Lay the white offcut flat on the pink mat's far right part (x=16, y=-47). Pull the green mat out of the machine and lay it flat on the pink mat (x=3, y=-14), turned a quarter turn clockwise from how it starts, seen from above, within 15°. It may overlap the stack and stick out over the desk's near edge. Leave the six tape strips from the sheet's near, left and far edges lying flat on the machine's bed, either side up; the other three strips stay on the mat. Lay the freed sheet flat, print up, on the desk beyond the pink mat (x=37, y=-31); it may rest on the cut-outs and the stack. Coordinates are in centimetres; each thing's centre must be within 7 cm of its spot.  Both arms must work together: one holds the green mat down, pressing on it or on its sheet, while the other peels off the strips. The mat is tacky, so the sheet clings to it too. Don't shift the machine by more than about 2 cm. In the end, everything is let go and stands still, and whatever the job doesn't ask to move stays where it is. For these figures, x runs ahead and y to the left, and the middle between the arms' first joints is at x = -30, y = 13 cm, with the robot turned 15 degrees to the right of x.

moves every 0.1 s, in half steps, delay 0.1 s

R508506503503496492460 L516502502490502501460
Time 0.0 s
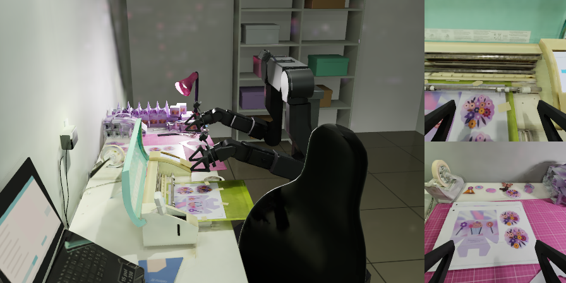C520 R463667753407535491491500600099e578679775 L475670637408539491490499599100e593679638

R518514506506492484460 L532502501482502502460
R523510512508488481469 L554510507472506501465
R529508515510484477490 L563508508464508502486
R530508519512484477500 L565506510464510502500
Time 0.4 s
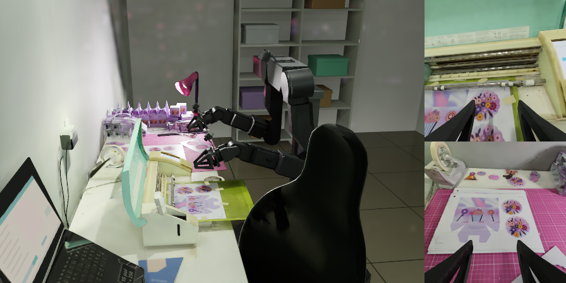C520 R467671754415551486482497598053e577678781 L482671637407534486492519598050e601678636

R530508519514484477500 L563504510464510502500
R530510517513484475500 L561504510464508502500
R528508517513484475500 L561504512466508503500
R528510517513484475500 L561504512466510503500
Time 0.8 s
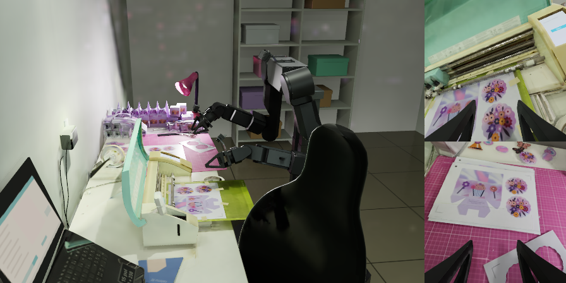C520 R473675757428567484472493596053e576675789 L492673639405528483497542591050e613674633

R527508515511482475500 L562504508464508502500
R525506513511482475500 L560504506464508502500
R525510514513482475500 L559506512466508501500
R527516511513482473500e469458569 L559506510464508500500
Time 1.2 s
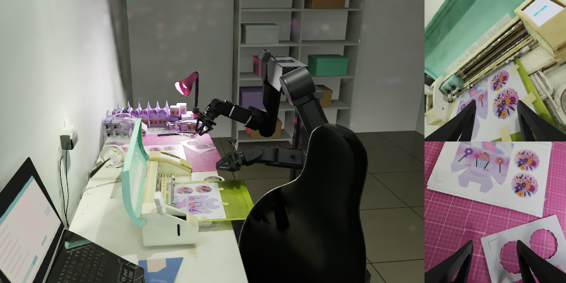C520 R481678760447583482458493591053e572669800 L505674641404520482501569573050e626668630

R527518513513484471500e466448577 L559506510468508503500
R528522519517480472500 L560506508466508503500
R526524517513482471500 L558512508464508500500
R531526515511484469500e454426578 L559514510466508501500
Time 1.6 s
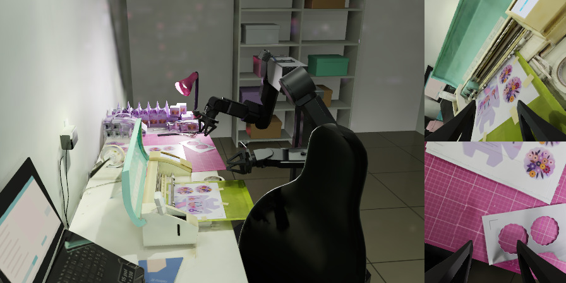C520 R487682762467593483446496584053e566660813 L516673643402511483501586551050e636661628

R528524523515484471500e443404589 L560518508466508499500
R522520526516486477500 L564522506464508496500
R519518514510490481500 L562520506464508498500
R514516499501494488500e474462524 L564522506464508498500
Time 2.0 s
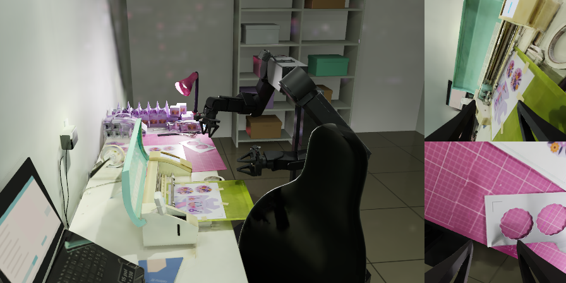C520 R492685764484598488439500579053e558647824 L527674644401504486500597526050e645654628

R503508508504498496500e477458526 L566522506464506498500
R501502512 L560544502470506499500
L551566497476504498500
R504502498e482468516 L533566493482500494500
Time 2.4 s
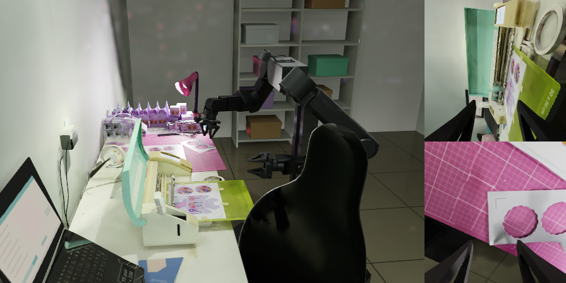C520 R492686766485598490438499579053e555642827 L537679647400499492498600503050e650649628

R504504498e476458522 L515568491492498495500
R501500508 L501568494
L494568495
R501502494e479468514 L478546496
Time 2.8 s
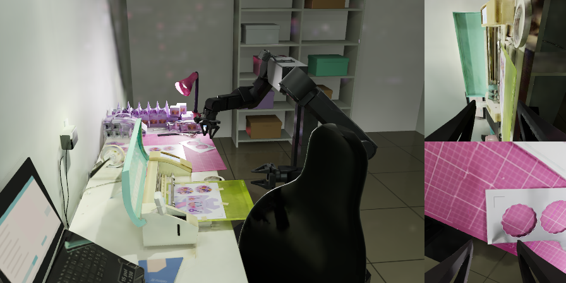C520 R492686767486599491438498578053e552637830 L539691645400500492500600499050e648651628

R500500496e474458518 L466528499
R501498510 L470510501
R502498502 L472502501
R503500494 L476504502
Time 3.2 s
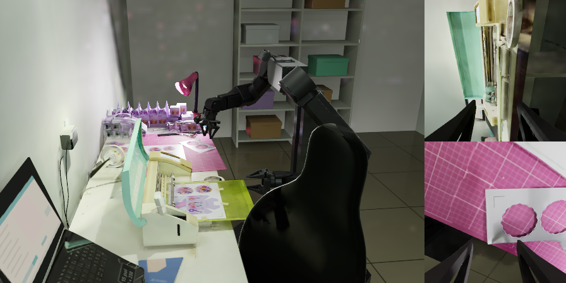C520 R492686767486599491438498579054e550633831 L534694645400500493500600498050e643656628

R502500496e477464512 L470498501
R502500496e473460513 L476496500
R499496510 L482496502
L484498502
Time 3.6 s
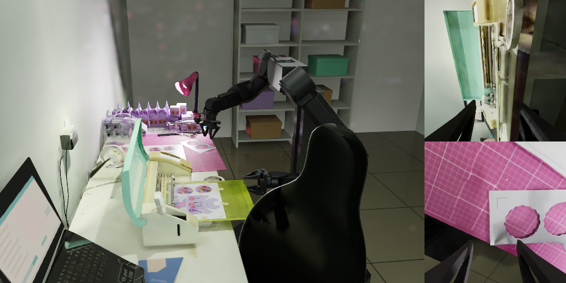C520 R492686766486599491438499578054e547630832 L530695644400501492501600498050e641658628

L480496502
Re481472506 L480496502
R502502498e481470508 L482496502
R499498508 L484498502
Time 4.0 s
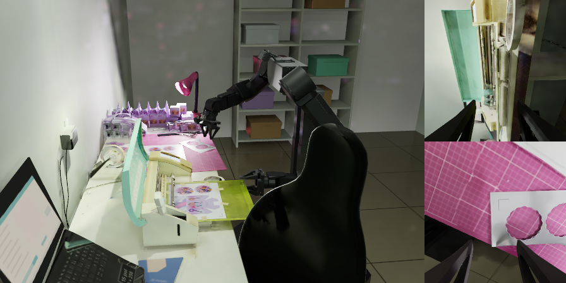C520 R493686766486599490438499578054e546629833 L526695644400500492501600498050e639659628

L490498503
L494498503
hold
hold
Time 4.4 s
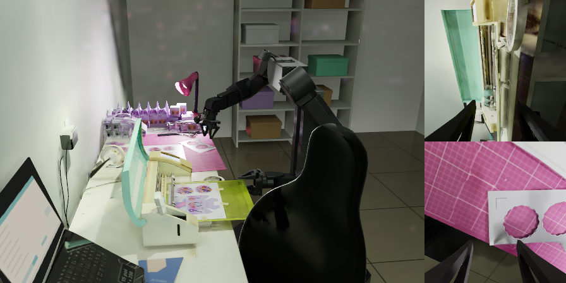C520 R492686766486599490438500579054e545627833 L525695644400500492500600498050e638660628

hold
hold
hold
hold
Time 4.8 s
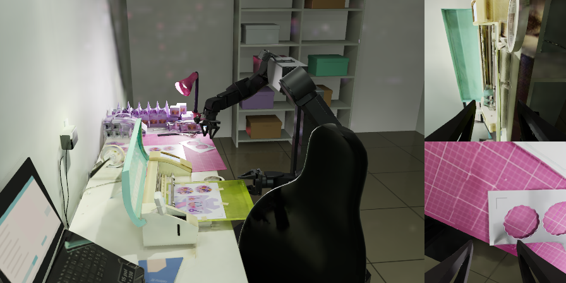C520 R492686766486599490438499579054e545626833 L525694644400500492500600499050e638660629

hold
L500500500500500500460
L500500500500500500460
L500500500500500500465
L500500500500500500485
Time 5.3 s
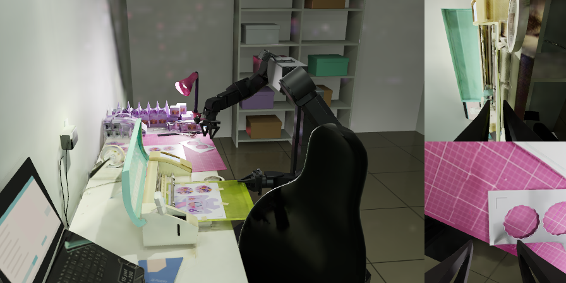C520 R492686766486599490438499579054e545626833 L525695644400500492500600499002e638660629

hold
hold
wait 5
R500522502505500492500
R502546504512500485500
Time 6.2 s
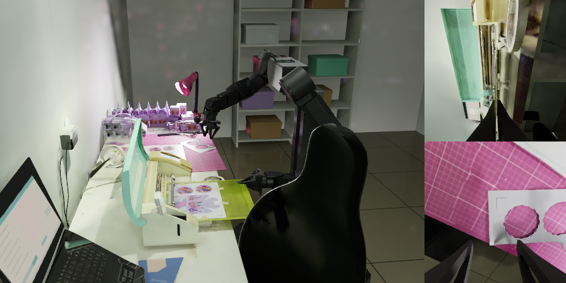C520 R493687766487599491438499578054e544627832 L525695644400500492500600499002e638660629

R497568506516502481500 L524498500
R494576503516502481500e457524468 L548498503
R494566503509502487500e464510476 L572504505
R491552507505502494500 L576508505
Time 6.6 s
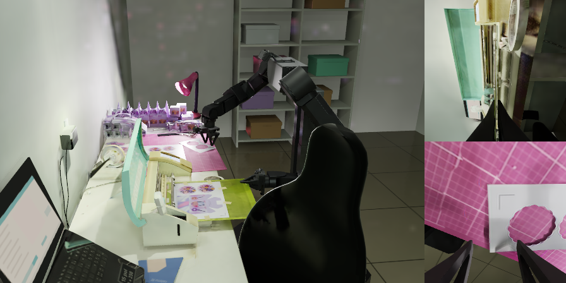C520 R493697766498600499437500578054e540630829 L530694645400499491499600500002e640658629

R498534504 L548506503
R502526500 L540506502
R502522498 L542502502
R500524500e484496494 L548506503
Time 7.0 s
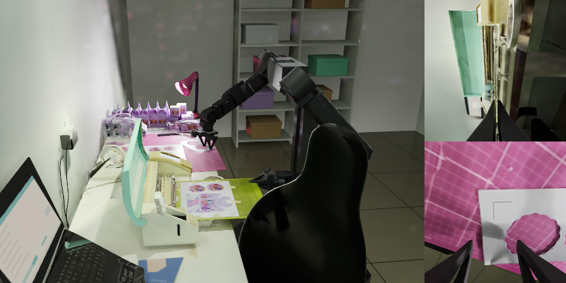C520 R492702767499600500438500579054e537630828 L539694646400499492499600500002e646653630

R500520498e482492494 L538508502
R500512504 L528504501
R500500500 L500500500
R500500500500500500500 L500500500500500500499
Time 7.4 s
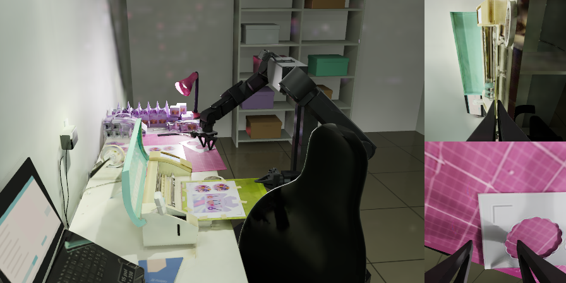C520 R492702767499600499438500579054e537630827 L544695646400500492500600500002e649651630

L500496498
R498504496
hold
hold
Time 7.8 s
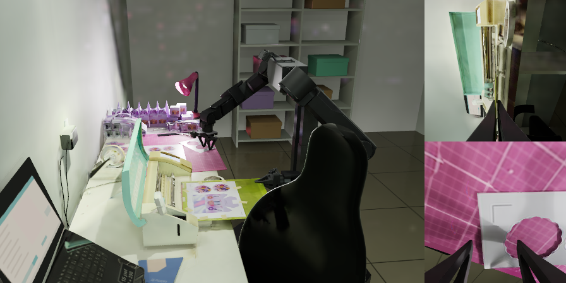C520 R491702767499600499438500579054e537630827 L544695646400500492500600500002e649651630

hold
hold
hold
hold
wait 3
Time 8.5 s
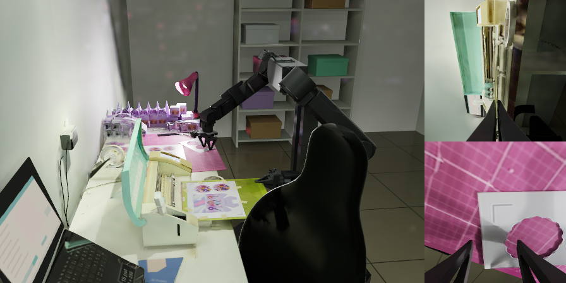C520 R492703767499600499438500579054e537630827 L544694646400500492500600500002e649651630

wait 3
L510500501
R500502502502500498500 L518500502
R500504502 L524504502
L522508504
R498504504e484484500 L522508504
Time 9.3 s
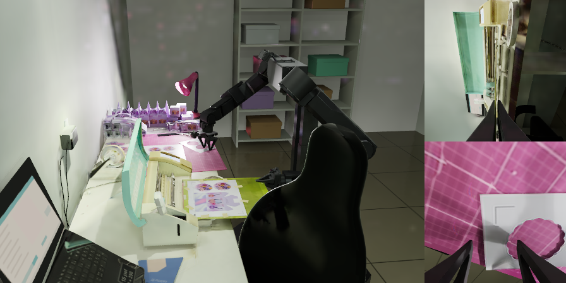C520 R492703766499600499438500578054e536631827 L546694647400498492498600501002e650650630

R500504504e482480500 L520504502498500496499
R501502508 L524504502
R503502510 L524504502
R503502510 L518504502
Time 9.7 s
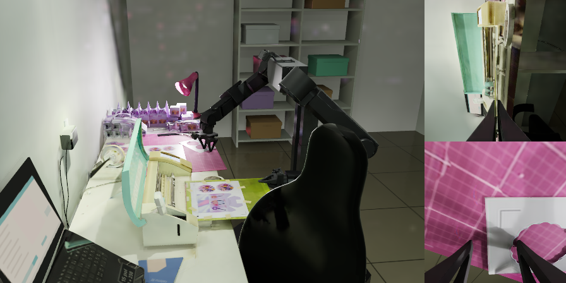C520 R492704765499600499437500578054e535630826 L548694647400499492499600500002e651649630

R503502510 L510504499
R503502510 L508504499
R501502510 L508502499
R501502508 L508502499
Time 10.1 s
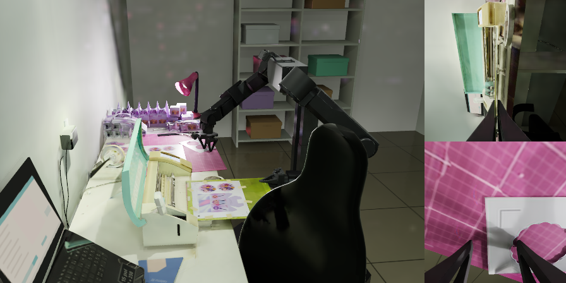C520 R492704765499600499437501578054e534629827 L549694647400499492499600500002e651649630

R501502508 L508502499
R499502506 L506502499
R501502506
R500502504
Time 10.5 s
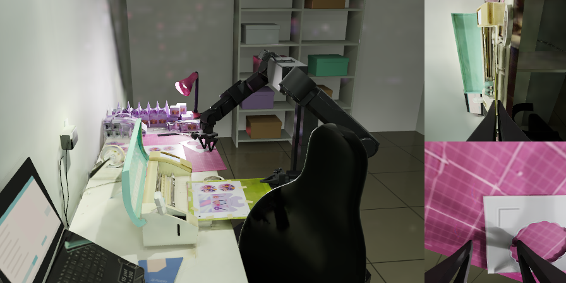C520 R492704766500600499437500578054e534629827 L550695647400500492500600500002e652648630

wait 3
R500504502
R500508502
R500506502
R498504504
R496504504
R496504504
R498504504
R496504504
R496504504
R496504504
R498504504
R498504504
R496504504
R496502504
R496502504
R496504504502500500495
R496504504502500500495
R498504502502500502492
R498502500500500502492
R498502500500500502492
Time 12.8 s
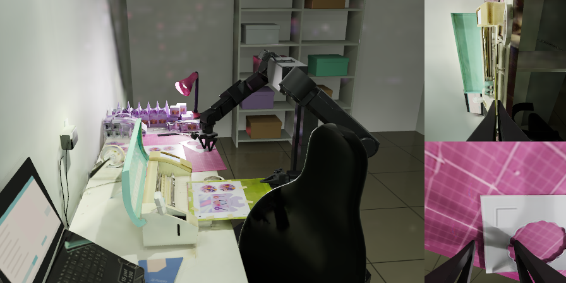C520 R492704766500600500437500578046e534629827 L550695647400500492500600500002e652648631

R496502500500500502492
R498502500500500500492
R498502500502500500492
R498502500500500502492
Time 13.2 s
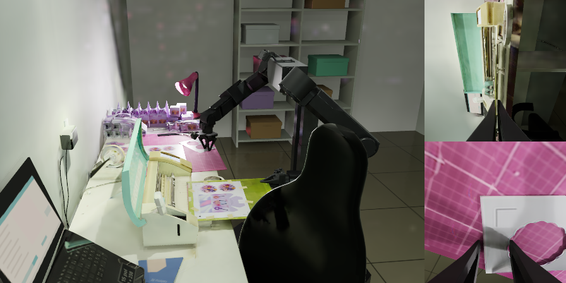C520 R492704766500600500437500578033e534629827 L550695647400500492500600500002e652648631

R498502498500500502492
R498502500500500500492
R498502500500500500492
R498502500500500502495
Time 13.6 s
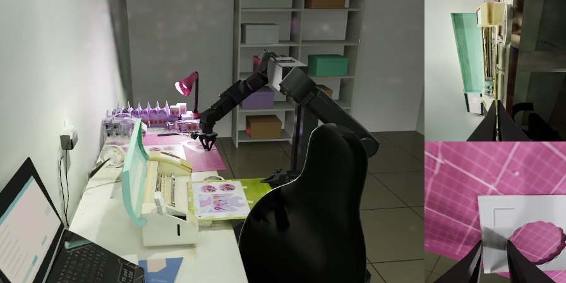C520 R492704766500600500437500578029e534629827 L550695647400500492500600500002e652648631

R498502500500500502506
hold
hold
R500484500
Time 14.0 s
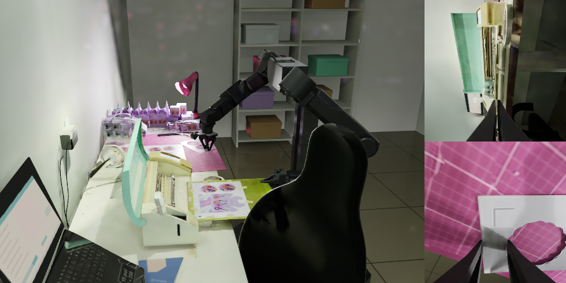C520 R492704766500600500437500578029e534628827 L550695647400500492500600500002e652648631

R502464500
R494438501500494502500
R485420490494486503500
R456434496491474507500
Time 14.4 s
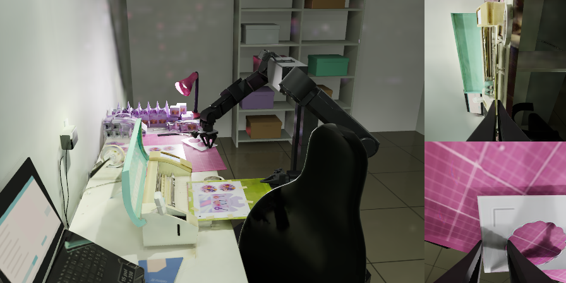C520 R493700771503600504438499578029e535625829 L550695647400500492500600500002e652648631

R440460516493466507500e477450508
R456486518496480504500e478462502
R454492534502482502500
R453492528498468502500
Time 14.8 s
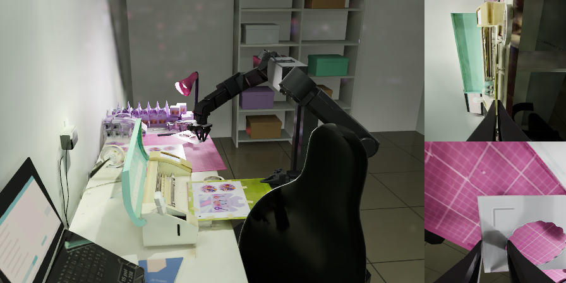C520 R483694775500600501422499563029e531617830 L550695647400500492500600500002e652648631

R464496521498480502500
R449490525498482504500
R447492525498466502500
R451492523502482504500
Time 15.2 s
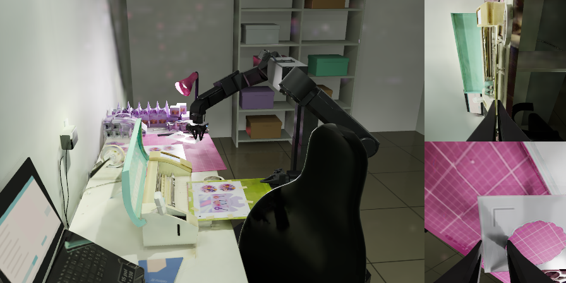C520 R478695782502600501413501549029e529615830 L550695647400500492500600500002e652648631

R448492517498482504500
R448496513496464502500
R451494511500480504500
R448490517498482504500
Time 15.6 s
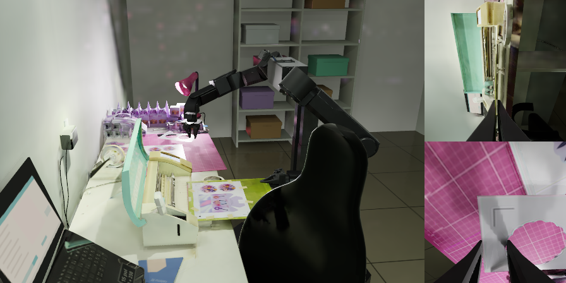C520 R469695790501600502406501534029e525613827 L550695647400500492500600500002e652648631

R450494519496464502500
R452494513500482504500
R447488511498482504500
R448494515496464502500
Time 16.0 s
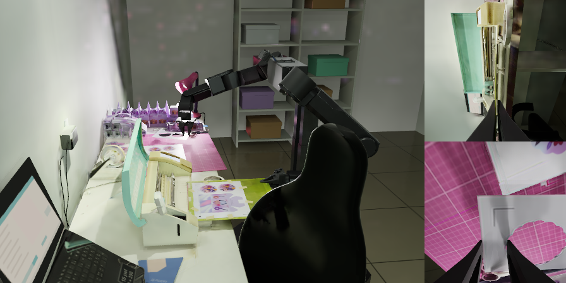C520 R462695797501600501401501513029e519611823 L550695647400500492500600500002e652648631

R449490507498482502500
R447484505496482504500
R446494515496468502500
R454490501496482502500
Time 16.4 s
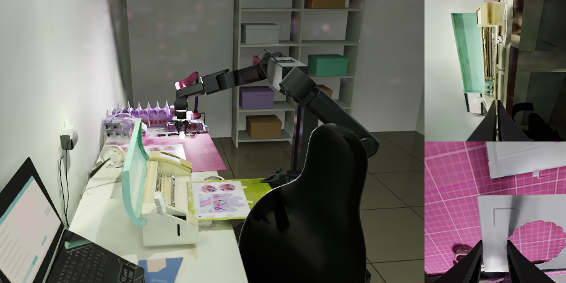C520 R453696805500600501400500496029e512609817 L550695647400500492500600500002e652648631

R456494498500482502500
R464508500496476500500
R474510499500484498500
R479510488502490502500
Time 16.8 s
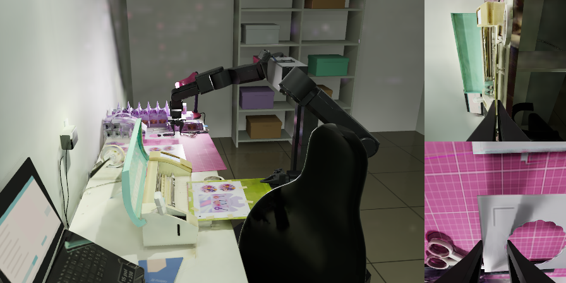C520 R447697809501600501401501486029e505606810 L550695647400500492500600500002e652648631

R490518481500494502500
R496524478
R493520473498494500500
R498520476498494498500
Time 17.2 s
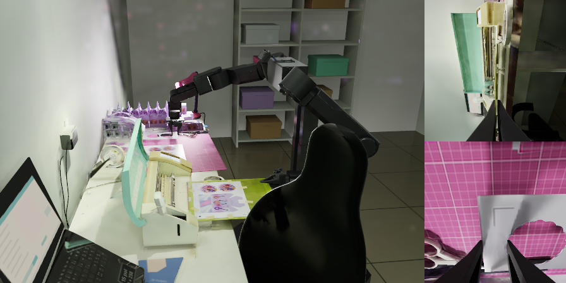C520 R444699810498600501401499485029e503606807 L550695647400500492500600500002e652648631

R498518476498494498500
R496518476498494500500
R498520476498494500500
R501520474498494498500
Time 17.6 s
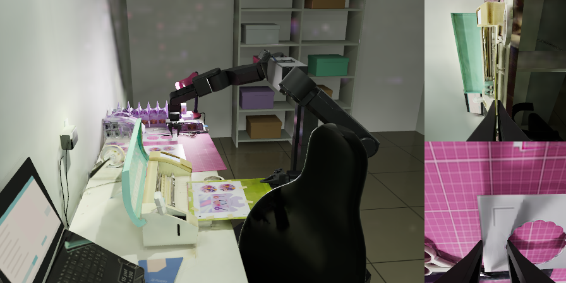C520 R444702810498600501401498485029e502608805 L550695647400500492500600500002e652648631

R500514476498494498500
R497508474498494500500
R499504474498494500500
R499504474496494500500
